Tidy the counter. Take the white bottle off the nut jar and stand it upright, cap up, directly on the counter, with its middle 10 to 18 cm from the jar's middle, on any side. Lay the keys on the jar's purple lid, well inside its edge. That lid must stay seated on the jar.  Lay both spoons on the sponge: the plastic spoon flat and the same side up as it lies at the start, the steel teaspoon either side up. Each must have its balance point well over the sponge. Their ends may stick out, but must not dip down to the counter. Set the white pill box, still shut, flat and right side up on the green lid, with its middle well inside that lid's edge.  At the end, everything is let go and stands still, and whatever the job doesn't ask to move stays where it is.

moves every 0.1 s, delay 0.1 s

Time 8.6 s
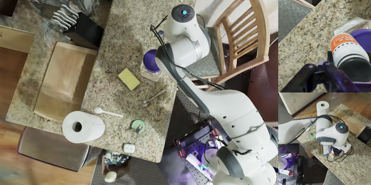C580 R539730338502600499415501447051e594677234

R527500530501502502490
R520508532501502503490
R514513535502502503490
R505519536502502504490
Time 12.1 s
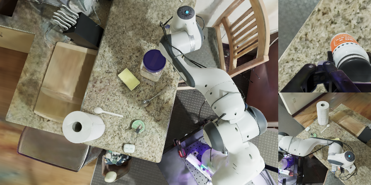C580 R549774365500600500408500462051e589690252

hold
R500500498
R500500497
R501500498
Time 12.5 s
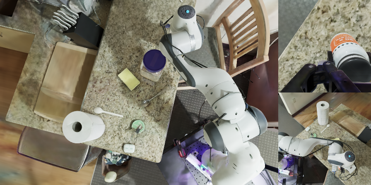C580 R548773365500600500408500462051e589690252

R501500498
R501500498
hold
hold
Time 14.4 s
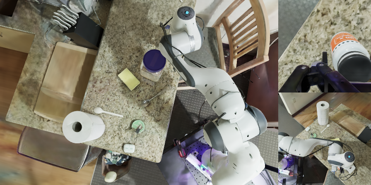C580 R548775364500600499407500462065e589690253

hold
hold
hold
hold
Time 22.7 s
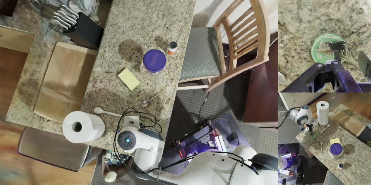C580 R497777247507600506427509432032e600669206

R501516496500496501500
R501510496500496501500
R502506497500497502500
R502504497500497502500
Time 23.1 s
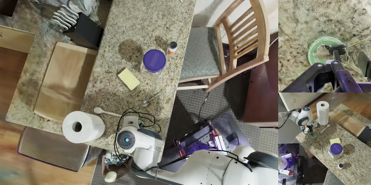C580 R497781247507600505428509431032e598669208

R502503497500497502500
R503503497500497501468
R503503497500497501468
R503502497500498501470
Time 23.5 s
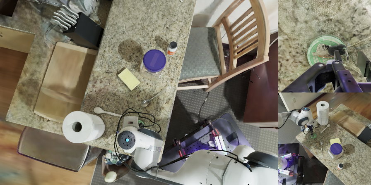C580 R497782247507600505428509431030e598669208

R503501497500499501479
R502499497500499501488
R502498497
R502499497
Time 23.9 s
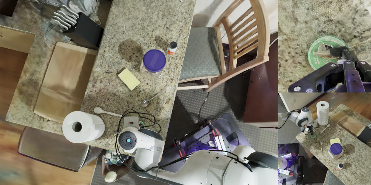C580 R497782246506600506430508429004e598669207

R501499498
hold
hold
hold
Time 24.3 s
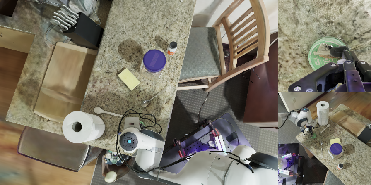C580 R498782246506600506430508429004e599669207

hold
R499490499
R499481499
R500461502
R502443505
R507432516
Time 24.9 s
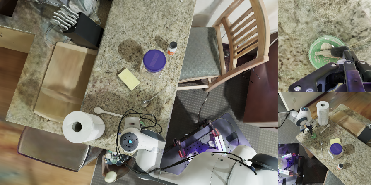C580 R498778246505600506430508429003e601669206

R511428526500502499497
R515439535
R516450539499503500497
R516463541
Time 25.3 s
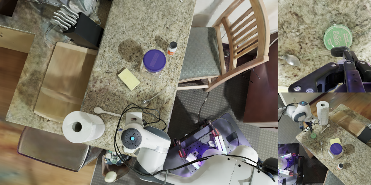C580 R500759252504600507429508430003e607668203

R516471541499503499497
R516475542499503499497
R516476542
R517476543500502499497
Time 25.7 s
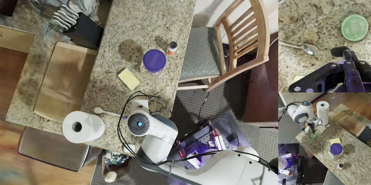C580 R505751264502600507427507432003e609667203

R518475543500503499497
R518475544
R518475544500503499497
R518475545
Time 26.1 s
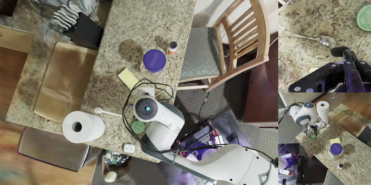C580 R510745275501600507425505434003e610667205

R517476546500502499497
R517477546500502499497
R516478547500503498497
R515479548500503498497
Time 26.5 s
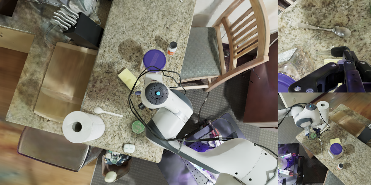C580 R516738287499600508424504435003e610667206

R515480548500503498497
R515481550500503498497
R516482550500503498497
R516483551499502498497
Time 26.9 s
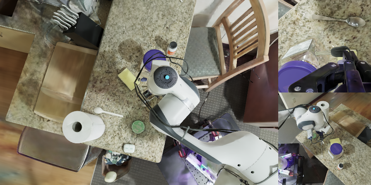C580 R521733299498600509422504437003e609668209

R516485551499502498497
R515487551499502498497
R515489551499503499497
R515492551499503499497
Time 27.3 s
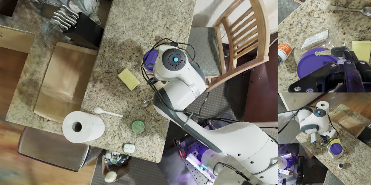C580 R526728312498599510421504439003e606669214

R515494551499503499497
R510496539498502498497
R508498535498502498497
R507499532
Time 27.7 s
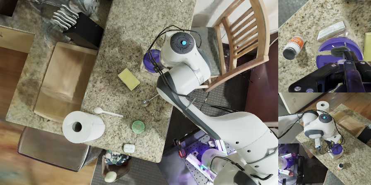C580 R531727324497599511419504441003e603670219

R507499531
R507499527499501499497
R506501524
R505503520
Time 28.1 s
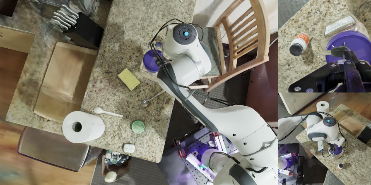C580 R533727330497599510419504441003e601671223

R503503519
R502504518
R502504518
R502504518
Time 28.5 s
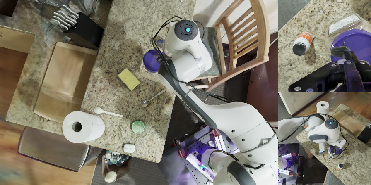C580 R535729333497599510419503441003e600672224

R502504518
R502503517
R500501515
R499500513
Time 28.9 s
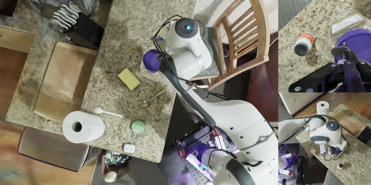C580 R536730335497600509419503441003e599672226

R498499512
R499499512
R499499512
R499500510
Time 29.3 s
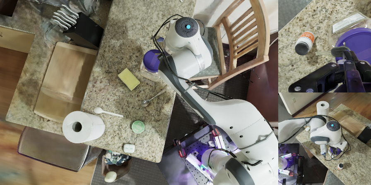C580 R536730335497600509419503442003e599672226

R499501507
R500500503
hold
R501499498
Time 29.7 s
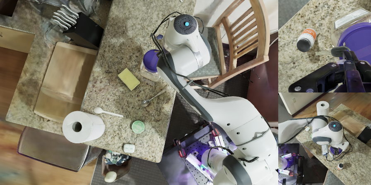C580 R535730339498599510419504442003e598673228

R502499496
R502499496
R501500497
R501500497
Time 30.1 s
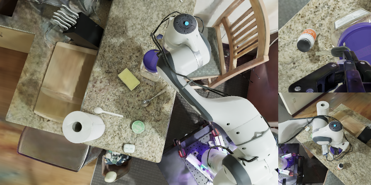C580 R535730338498600510419504442003e597674228

R501499498
R501499498
R501499498
hold
R494504495
R486510491
R478512487
R471514484
R470517485
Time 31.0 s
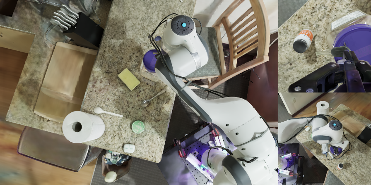C580 R533731337498600509419504441003e597673228

R472519488501503500497
R477523492502503500497
R482526496502503500497
R488530498502503500497
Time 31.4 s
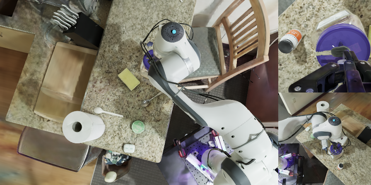C580 R525733331497600508420503440003e596674227

R494531500
R496523502
R497514502
R496509502
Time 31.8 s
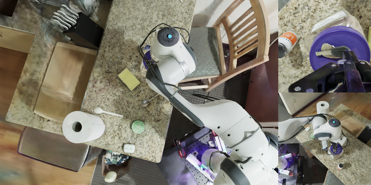C580 R523740331498600508419503441003e595674227

R496506502
R496506502502502500515
R496506502502502500515
R496506502502502500514
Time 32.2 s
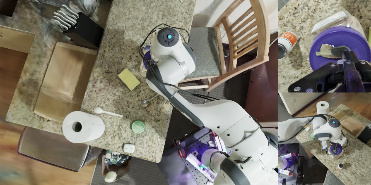C580 R523740331498600508419503441008e595674227

R497505501502501499506
R499504501
R500502501
hold
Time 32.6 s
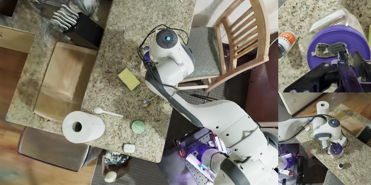C580 R522742331497600509419503442018e595674227

hold
hold
hold
hold
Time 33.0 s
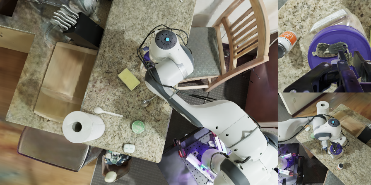C580 R522742331498600510419504442018e595674227

R499492497
R498483493
R494485480
R490488466499498500500
R489497455498495500500
R490505449498493499500
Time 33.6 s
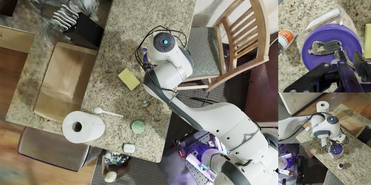C580 R519739327497599511419504441018e596673225

R493512447498491499507
R494515449498490499507
R494517451498489500508
R494517452499489500500
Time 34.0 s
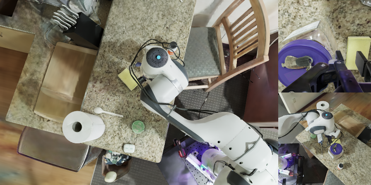C580 R514742313498600508424504435025e598671220

R494517453499488500506
R494516453499487500500
R494516453499487500507
R494516453499487500500
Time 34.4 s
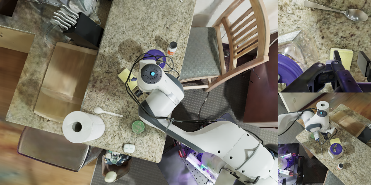C580 R510748300498600506431503427032e601670215

R494516454499487500507
R494516454499486501500
R494516454498486501506
R494516454498487501500
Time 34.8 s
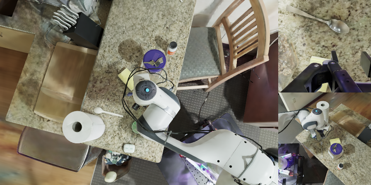C580 R506754287498600506440504420039e603669212

R493516454498487501506
R492516453498487501500
R491516453497487501507
R491515453497487501500
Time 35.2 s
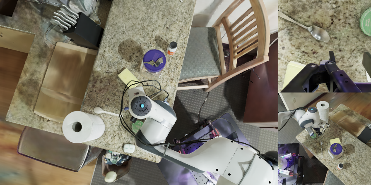C580 R503759274499600505450504413046e604668209

R491515453497488501507
R490515454497488501500
R490515454496488501506
R490515454496488501500
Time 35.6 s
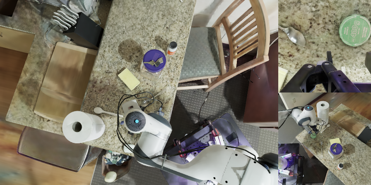C580 R499764261500600504460504408053e604668207

R490515454496487501507
R490516455497487501500
R489517454496488501507
R488517455496488501500
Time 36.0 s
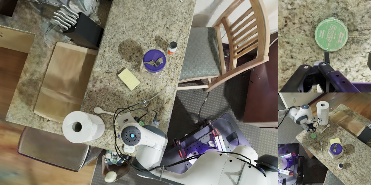C580 R495769247500600503472503404060e603668205

R492512468496491501500
R492512472497492500500
R492511475497493500500
R492511475497493500500
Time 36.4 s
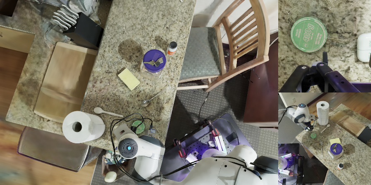C580 R493773237500600503480503402064e602668204

R493509480497495500500
R494508483497496500500
R495507486497497501500
R495506486497498501500
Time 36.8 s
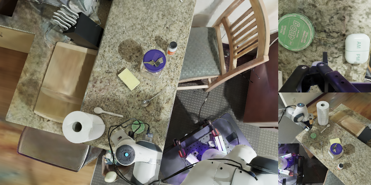C580 R491776231501600502485503401064e601669204

R496506487497499501500
R496505487497499500500
R496505487497500500500
R496505487497500500500
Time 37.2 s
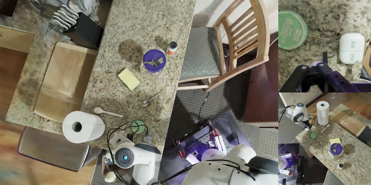C580 R490777228501600502487502401064e600669204

R496505488497500501500
R496503490497501501500
R498502493497501501500
R499501495497501500500
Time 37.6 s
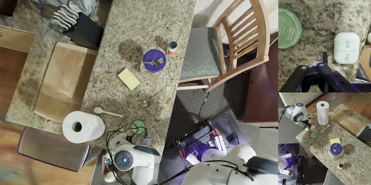C580 R489778226500600502488502401064e599669204

R499501496497501500500
R499501496497501500500
R499501496497501500500
R499501497
R499500498
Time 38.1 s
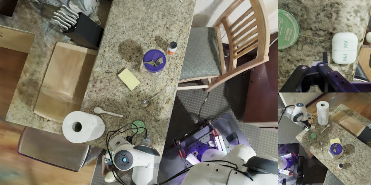C580 R489778225500600501487501401064e599669204

hold
hold
hold
hold
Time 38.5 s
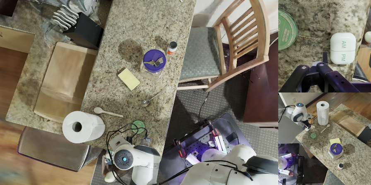C580 R489779225500600500486500401064e599669204

R500509501500497500500
R500519501500495500500
R500525501500496500500
R501529501
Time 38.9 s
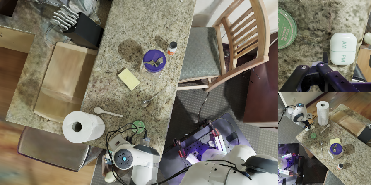C580 R489780225500600499489499401064e598669205

R501525501
R502520502
R502513502
R502509502
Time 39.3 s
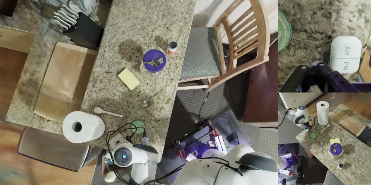C580 R488787224501600498490498401064e594670206

R503506502
R503504502
R503504502
R503503502
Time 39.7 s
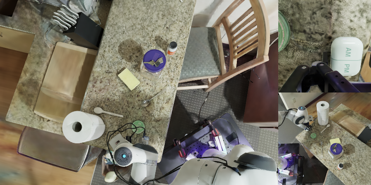C580 R488789224501600498490498401064e594670207

R503503502502499501460
R503503502502499501460
R503503502502499501460
R503502502502500500460
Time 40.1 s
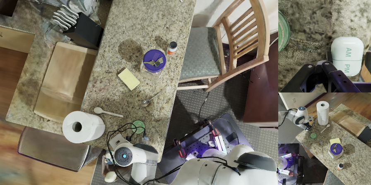C580 R488789224500600498490498400049e594670207

R503501502502500500460
R504501502501500500460
R504501501501500500460
R504501501
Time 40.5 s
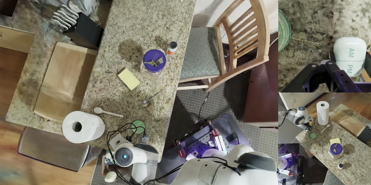C580 R488789225500600499491499400045e594670206

R503501501
R503501500
R502501500
R502496500
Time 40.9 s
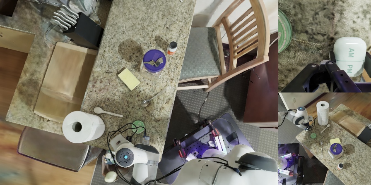C580 R489789225500600500491500400045e594670206

R501491500
R501482500
R500474500
R500474500
R498478500
R497483500
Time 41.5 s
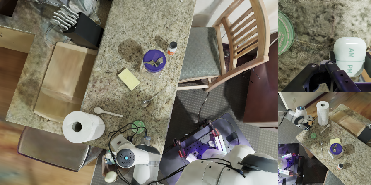C580 R490787225500600500491500400045e596670205

R496488500
R496490499
R496490499
R495490500
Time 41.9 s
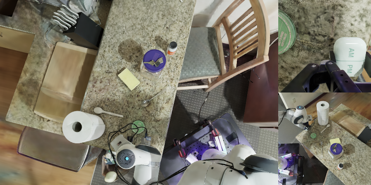C580 R490785225500600501491501400045e597669205

R496492500
R497495499
R498499499
R499501498
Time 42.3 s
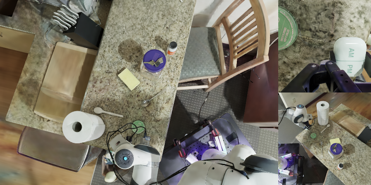C580 R489783225500600500491500400045e597669205

hold
hold
hold
hold
